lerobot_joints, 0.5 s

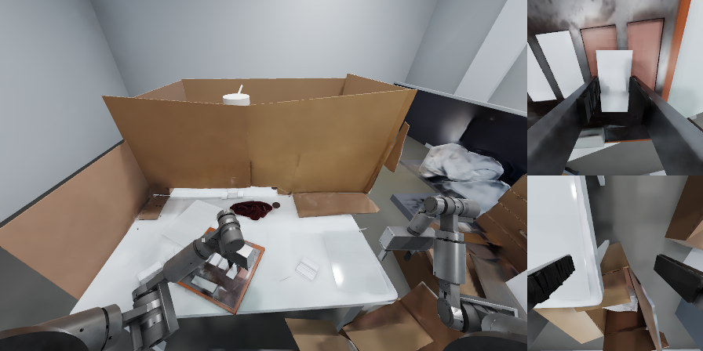R joints 120 -60 -69 -101 11 139 -7, 472 -536 58, -1 2 -100, -1 -100 -2, 96. L joints 50 101 -45 -80 -20 122 -40, 438 121 37, 0 0 -100, -47 -88 0, 33. Torso joints 0. Base. Camera 58 -2 767, 82 1 -58, 1 -100 0
{"right_j1.pos": 119.6, "right_j2.pos": -59.8, "right_j3.pos": -69.4, "right_j4.pos": -101.2, "right_j5.pos": 11.0, "right_j6.pos": 138.9, "right_j7.pos": -7.3, "right_grip.pos": 100, "left_j1.pos": 49.7, "left_j2.pos": 100.8, "left_j3.pos": -45.2, "left_j4.pos": -79.9, "left_j5.pos": -20.1, "left_j6.pos": 121.8, "left_j7.pos": -39.7, "left_grip.pos": 34, "t1.pos": 0.0, "forward.pos": 0.0, "left.pos": 0.0, "turn_left.pos": 0.0}

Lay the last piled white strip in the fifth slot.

{"right_j1.pos": 119.6, "right_j2.pos": -59.8, "right_j3.pos": -69.4, "right_j4.pos": -101.2, "right_j5.pos": 11.0, "right_j6.pos": 138.9, "right_j7.pos": -7.3, "right_grip.pos": 100, "left_j1.pos": 48.0, "left_j2.pos": 101.0, "left_j3.pos": -47.5, "left_j4.pos": -76.0, "left_j5.pos": -18.9, "left_j6.pos": 120.0, "left_j7.pos": -42.4, "left_grip.pos": 27, "t1.pos": 0.0, "forward.pos": 0.0, "left.pos": 0.0, "turn_left.pos": 0.0}
